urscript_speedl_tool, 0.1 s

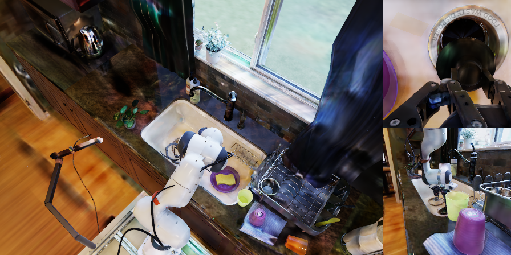R 88 1616 813, 5 100 4, -61 0 79, 33. Camera 1429, 0 84 54, 100 0 0

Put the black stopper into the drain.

speedl(in_tool([0.018, 0.003, 0.013, 0.00, 0.00, 0.00]), a=5)
rq_move(255)
